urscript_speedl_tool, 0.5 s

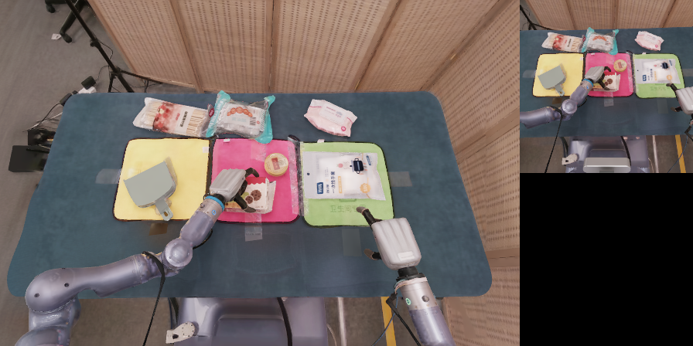R 274 686 111, -56 79 25, -23 -43 87, 98, tips -44 65 134, -52 153 134, -59 80 103, -62 71 73, -74 69 56. L -11 777 239, 77 63 -6, 8 0 100, 97, tips 4 60 143, 14 147 150, 30 78 108, 41 74 87, 54 72 71. Camera 829, 1 93 36, 100 -1 0

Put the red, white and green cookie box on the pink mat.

speedl(in_tool([0.000, 0.000, 0.000, 0.00, 0.00, 0.00]), a=5) # right
rq_move(0) # right
set_thumb([0.000, 0.000, 0.000]) # right
set_index([0.000, 0.000, 0.000]) # right
set_middle([0.000, 0.000, 0.000]) # right
set_ring([0.000, 0.000, 0.000]) # right
set_little([0.000, 0.000, 0.000]) # right
speedl(in_tool([-0.043, 0.001, -0.035, -0.02, -0.80, -0.01]), a=5) # left
rq_move(0) # left
set_thumb([0.000, 0.000, 0.000]) # left
set_index([0.000, 0.000, 0.000]) # left
set_middle([0.000, 0.000, 0.000]) # left
set_ring([0.000, 0.000, 0.000]) # left
set_little([0.000, 0.000, 0.000]) # left
